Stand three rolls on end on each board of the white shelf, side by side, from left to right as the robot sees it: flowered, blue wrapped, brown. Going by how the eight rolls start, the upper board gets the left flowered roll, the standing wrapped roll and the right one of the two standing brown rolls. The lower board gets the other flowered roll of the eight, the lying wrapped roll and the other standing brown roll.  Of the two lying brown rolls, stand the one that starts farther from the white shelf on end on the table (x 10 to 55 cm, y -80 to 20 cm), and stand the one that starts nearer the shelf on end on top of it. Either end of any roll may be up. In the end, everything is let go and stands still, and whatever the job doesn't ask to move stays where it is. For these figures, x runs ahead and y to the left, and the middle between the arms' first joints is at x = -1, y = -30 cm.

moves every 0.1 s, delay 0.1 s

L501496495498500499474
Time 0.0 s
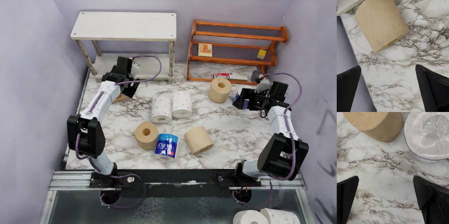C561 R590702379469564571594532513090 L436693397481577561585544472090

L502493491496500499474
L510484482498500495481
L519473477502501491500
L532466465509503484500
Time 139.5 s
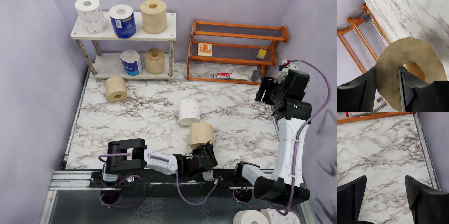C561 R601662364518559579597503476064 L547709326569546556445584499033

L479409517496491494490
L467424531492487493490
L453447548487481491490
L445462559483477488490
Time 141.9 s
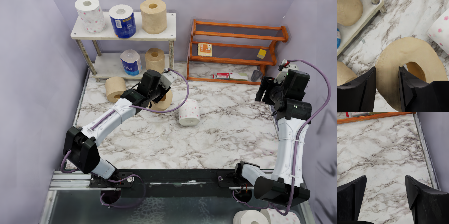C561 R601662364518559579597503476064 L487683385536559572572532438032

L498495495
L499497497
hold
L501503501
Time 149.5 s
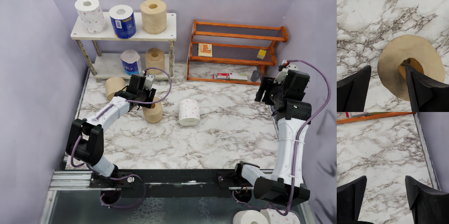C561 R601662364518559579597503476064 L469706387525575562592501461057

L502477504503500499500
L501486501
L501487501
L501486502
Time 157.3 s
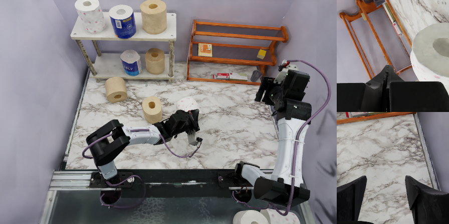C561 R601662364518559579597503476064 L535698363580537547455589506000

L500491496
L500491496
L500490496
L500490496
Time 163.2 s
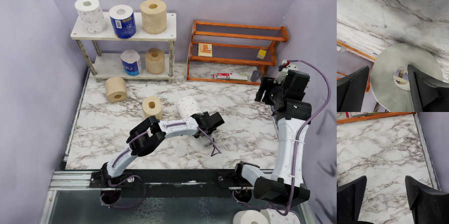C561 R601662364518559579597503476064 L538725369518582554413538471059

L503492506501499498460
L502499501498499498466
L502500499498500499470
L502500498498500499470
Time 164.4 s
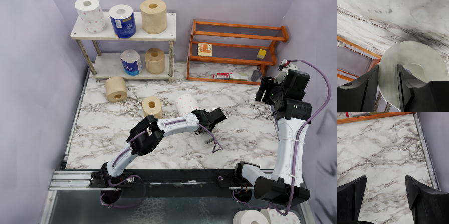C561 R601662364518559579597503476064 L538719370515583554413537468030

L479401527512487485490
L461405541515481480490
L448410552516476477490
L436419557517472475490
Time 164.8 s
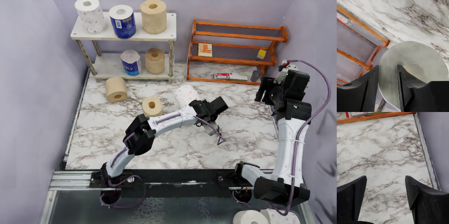C561 R601662364518559579597503476064 L536700376520579558421548462030

L432427555517471474490
L430437548517470472490
L430442543517470471490
L428443540519470468490
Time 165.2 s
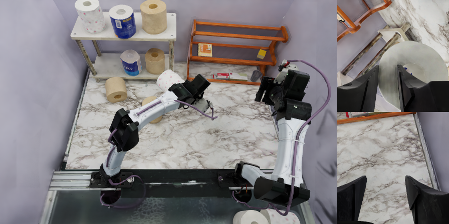C561 R601662364518559579597503476064 L516684394518569570446567448030

L426442538520469466490
L424441534522469463490
L423440532524468461490
L422442527526469458490
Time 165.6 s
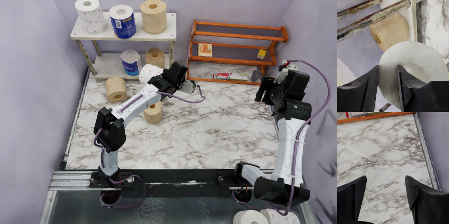C561 R601662364518559579597503476064 L490675408510556582488583445030

L422442524527470456490
L421443519530471455490
L422442516532472455490
L428444511532476458490
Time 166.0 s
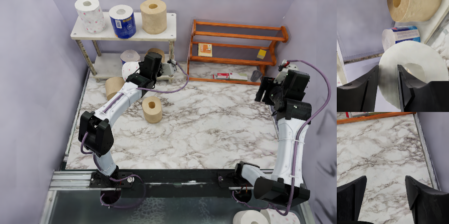C561 R601662364518559579597503476064 L467668415500542591529587460030

L434446507532479461490
L446452503530483468490
L456457499527486474490
L469464496521491482490
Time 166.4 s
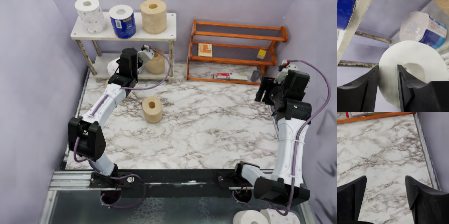C561 R601662364518559579597503476064 L445661419488527596561578486030

L478470494516494489490
L487472493513496493490
L493473494512498496490
L497473494512499497490
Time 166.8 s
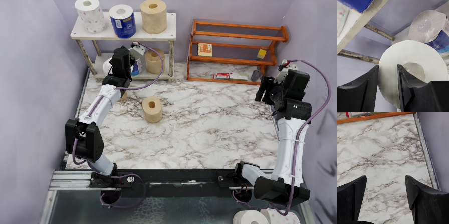C561 R601662364518559579597503476064 L438660419483523596569572495030

L498473494512499497490
L498473494512499497490
L498473494512499497490
L498473495511499497490
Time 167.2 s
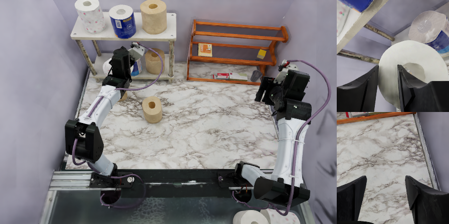C561 R601662364518559579597503476064 L438660419483522596570572496030

L498477497510499498490
L499485500507499499490
L500495502503499500490
L500502502
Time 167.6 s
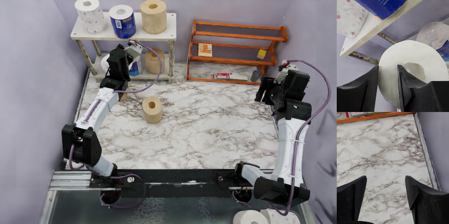C561 R601662364518559579597503476064 L438652417484512598572570503030

L500505502
L500506502
L500506502
L501506502
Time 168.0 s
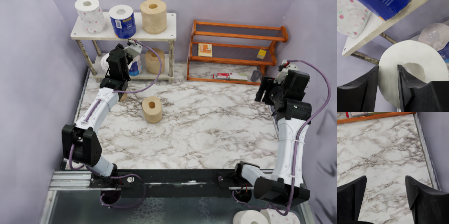C561 R601662364518559579597503476064 L437652417483512598572570504030

L501506502
L501505502
L500505502
L500504502
L500503501
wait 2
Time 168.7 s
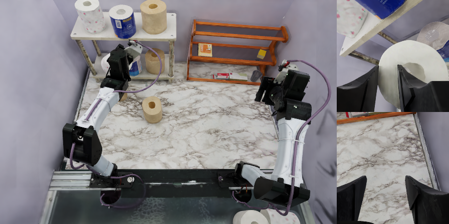C561 R601662364518559579597503476064 L437653418483513598571570504030

hold
L500496500504501493490
L500492501509502487490
L490491497515501478490
L480490493520499470490
L459489486525494464490
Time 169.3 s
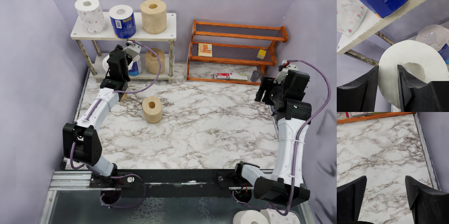C561 R601662364518559579597503476064 L436656418483511598577563506030

L445481481530490459490
L445480487530490459490
L451484496529492460490
L476501519520500463490
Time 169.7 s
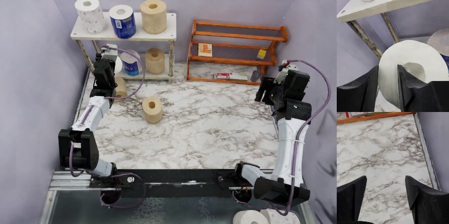C561 R601662364518559579597503476064 L417659415470503595591533527030

L496521537513507466490
L502531557506510475490
L499529570502509483490
L493509566505506492490
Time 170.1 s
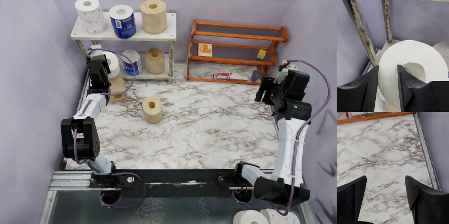C561 R601662364518559579597503476064 L411674428471509595596505528030

L485493557509502497490
L488496537509501499490
L492503526508501499490
L496503514507501500490
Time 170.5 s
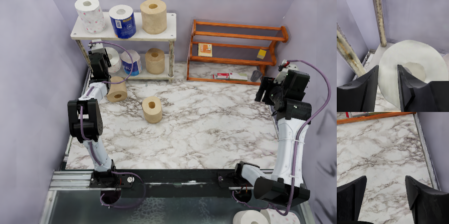C561 R601662364518559579597503476064 L407680441471509595596502529030

L499498510507501500490
L499495506507501500490
L500497504506501499490
L500497503505501499490
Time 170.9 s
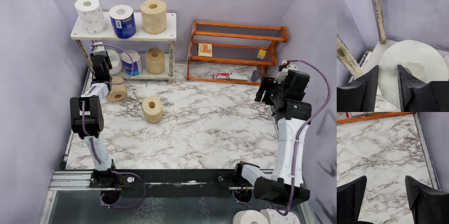C561 R601662364518559579597503476064 L407685443471509595596502529030

L500498502504501499490
L500497501503501499490
L500496500503501499490
L500496500503501499490
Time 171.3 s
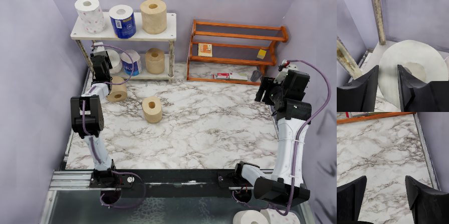C561 R601662364518559579597503476064 L407685444471508595596502529030

L500496500503501499490
L500496500503501499490
L500497500
L500498500
hold
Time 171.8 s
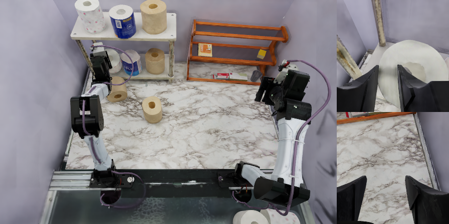C561 R601662364518559579597503476064 L407684444472506596596502528030

hold
hold
hold
hold
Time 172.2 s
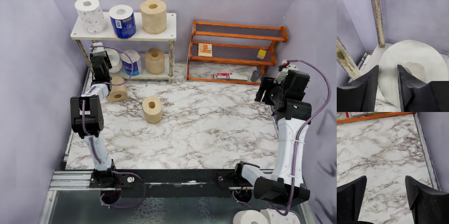C561 R601662364518559579597503476064 L407684444472506596596501528030

hold
L500500500500500500540
L500500500500500500540
L500500500500500500538
L502500500500501500505
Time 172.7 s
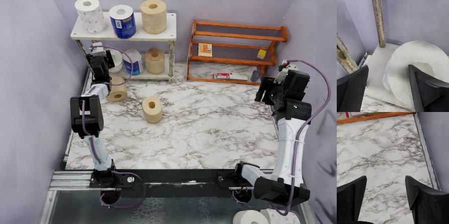C561 R601662364518559579597503476064 L407684444472506596596500528069

hold
L501504499
L501506499497500500500
L500507499497500500500
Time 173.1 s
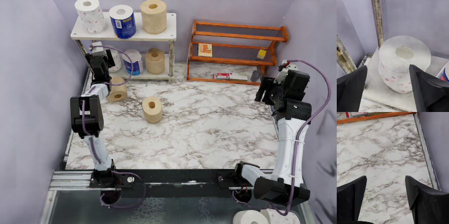C561 R601662364518559579597503476064 L407682444472503596596500528069

L500506499497500500500
L500506499497500500500
L500506499497500500500
L500506499
L500504499
L500502499
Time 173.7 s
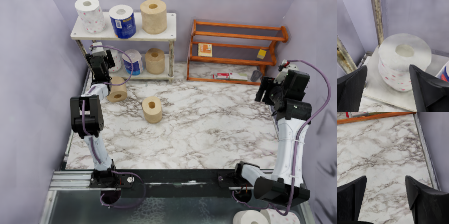C561 R601662364518559579597503476064 L407683444472505596596500528069

hold
hold
hold
hold
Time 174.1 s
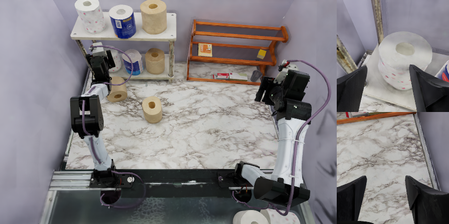C561 R601662364518559579597503476064 L407684444472506596596500528069

L500497499499500500500
L501496497497500500500
L501488495497499500500
L501478492
L504459482501499501500
L507443472504500502500
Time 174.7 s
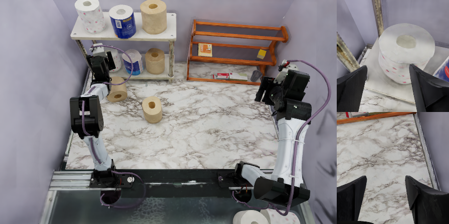C561 R601662364518559579597503476064 L407686442472512595596501528069

L518440454506505507494
L529448440506511512494
L540481441503523526495
L546503451501533537500
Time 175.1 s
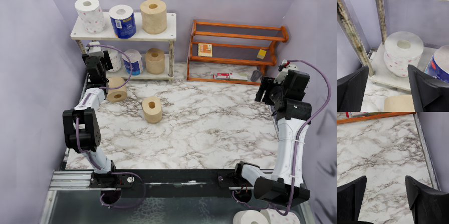C561 R601662364518559579597503476064 L410671427476507597597505524064

L544521464502540547500
L542529471505543553500
L538523473512544555500
L533514472519544556500
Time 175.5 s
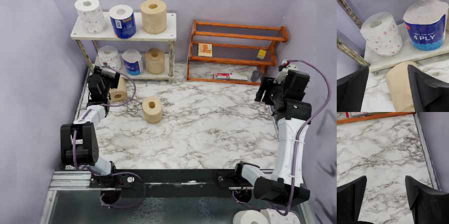C561 R601662364518559579597503476064 L423684413510511599591540487064

L531507471526542556500
L530505470531541556500
L525510469535538556500
L519516469537535555500
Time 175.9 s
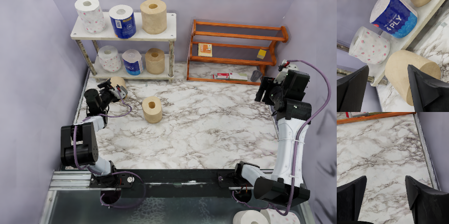C561 R601662364518559579597503476064 L430693403543509590552578467064

L511523474536528551500
L506524478534522546500
L501525489528515535500
L497527498522510526500
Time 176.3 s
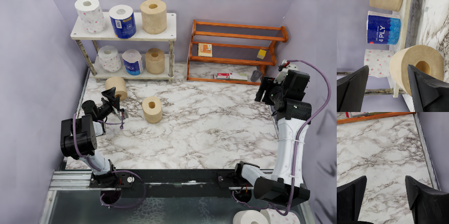C561 R601662364518559579597503476064 L431703395561510579507598482064

L495529504512505514500
L494529506503502506500
L496514506502501502500
L496502506503501502500
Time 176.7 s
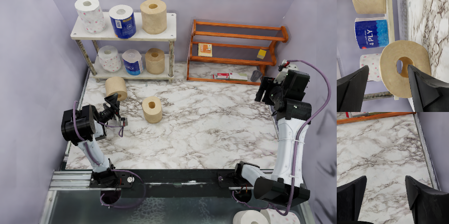C561 R601662364518559579597503476064 L430715394564513576494599488064

L497496507504501502500
L497495507504501502500
L497496507504501502500
L497496507503500501500
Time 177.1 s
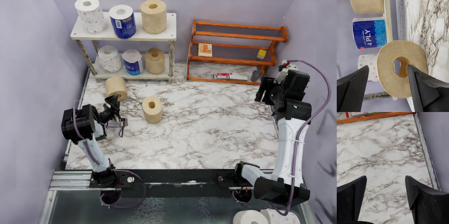C561 R601662364518559579597503476064 L430715394564513576494599489064

L497497506503500501500
L498499503
hold
hold
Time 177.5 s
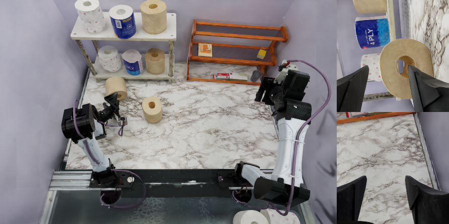C561 R601662364518559579597503476064 L430714396564511576493599492064

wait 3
L504503501499501500500
L507504502499502500500
L504504512500502500500
L500504520501502501500
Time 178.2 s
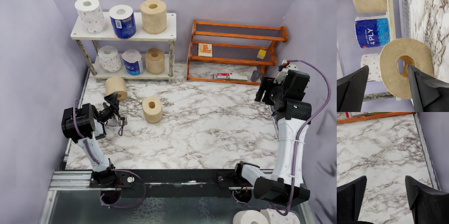C561 R601662364518559579597503476064 L429714397564511576493599492064

L500503527503503501500
L503503528503503501500
L507504521501504500500
L510503515501504500500
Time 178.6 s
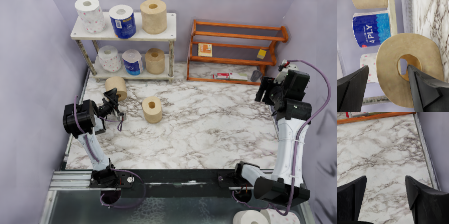C561 R601662364518559579597503476064 L428715405565509576491600496064

L509501508
L506502504
L505502501
L505502501
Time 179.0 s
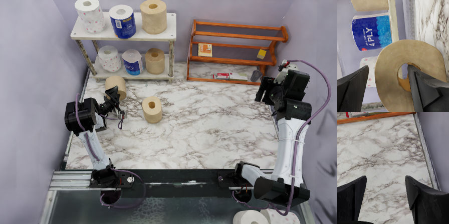C561 R601662364518559579597503476064 L429715407566508574491600498064

L505502501499500500460
L505502501499500500460
L505501501499500500460
L504502500499500500467
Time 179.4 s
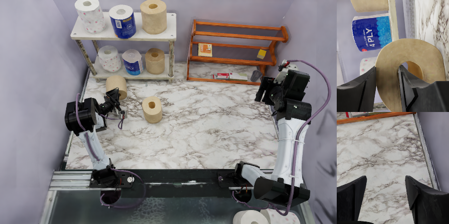C561 R601662364518559579597503476064 L429715408567508574491600498033

L503502500498500500469
L502502499499500499469
L501502499498500499469
L500495499500501500490
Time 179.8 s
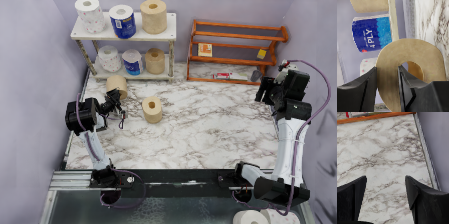C561 R601662364518559579597503476064 L430715408566508574490600498031

L500488499501501501490
L500477499503501502490
L500466498505502503490
L497455497499499499490
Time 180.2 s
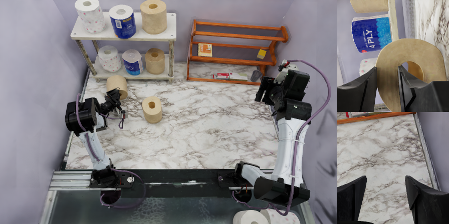C561 R601662364518559579597503476064 L430715408566509574491599496031

L494445495495497496490
L492442500484491488490
L491447506474485481490
L492464511464478473490
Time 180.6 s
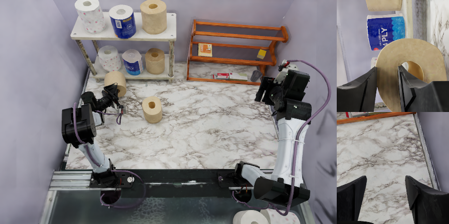C561 R601662364518559579597503476064 L430701407565512575495599489031

L496479512458474468490
L500488505455471465490
L503488501454468464490
L510473494458464464490
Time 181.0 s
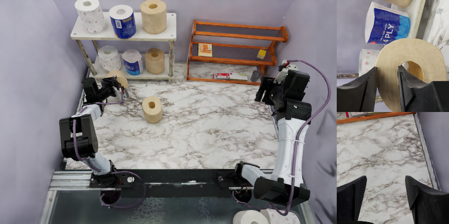C561 R601662364518559579597503476064 L433694411553529580530582450031

L516457490461461465490
L527441482467460465490
L533433476470460465490
L537437470475464468490
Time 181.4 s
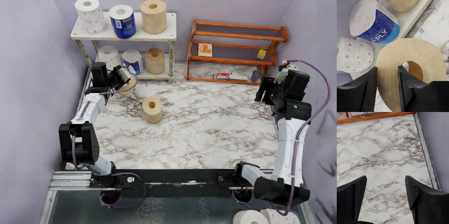C561 R601662364518559579597503476064 L443683410541543580562552440031

L539444466478467471490
L533456468484474477490
L528464472488479481490
L518469482496487486490
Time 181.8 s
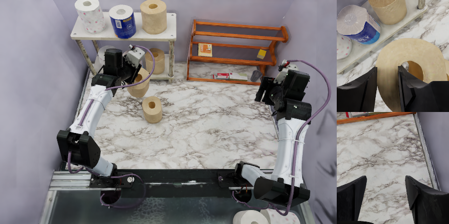C561 R601662364518559579597503476064 L459669401534553578583522448031

L512468491502492490490
L504470498506495493490
L499470502507496495490
L497470504508496496490
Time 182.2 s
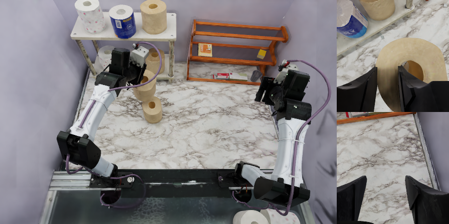C561 R601662364518559579597503476064 L464667397534557575587513452031

L496471505509496496490
L496472505509497496490
L497473505509497496490
L497474505509498496490
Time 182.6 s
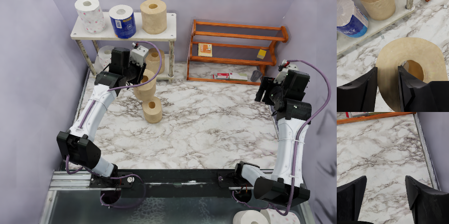C561 R601662364518559579597503476064 L464666397533557575587512453030

L497475505508498497490
L498480505507499498490
L500488505505499499490
L500498504
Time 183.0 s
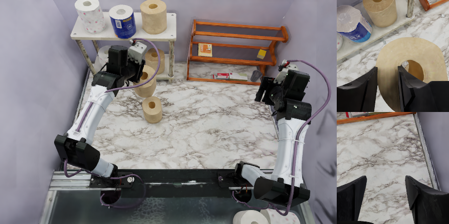C561 R601662364518559579597503476064 L464660397534551579588513455030

L500505502
L499506501
L500507500
L500507500
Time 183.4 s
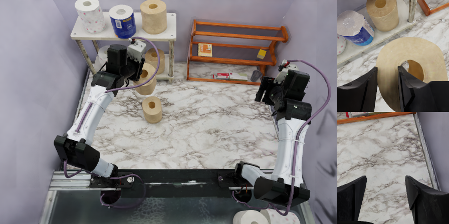C561 R601662364518559579597503476064 L464658398533549581589513456030

L500507500
L500507500
L500507500
L500507499
L500507499
L498515492491497500490
L496524485484493501490
L501528476477490500490
L506528470473489500490
L518514476480493497490
L524503482489496495490
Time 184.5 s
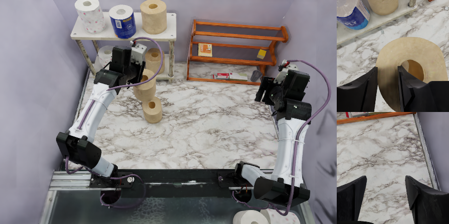C561 R601662364518559579597503476064 L465665394527562574592507461030

L520509491497499495490
L515518499501500496490
L508532500
L503538499
